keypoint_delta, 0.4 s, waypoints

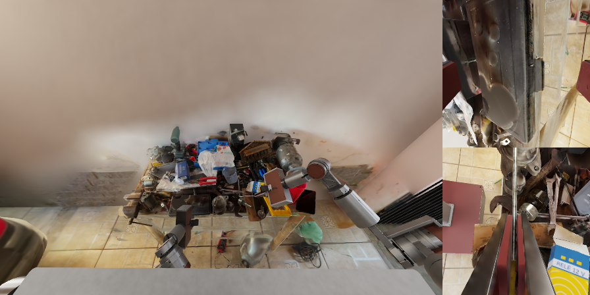R 179 685 389, -57 81 13, -4 -18 98, 2. L -158 784 325, 8 77 64, -1 64 -77, 84. Base. Camera 881, 0 68 73, 100 1 0

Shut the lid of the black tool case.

R500500500499499504500501495 L442563496443459577428413522 B500500500
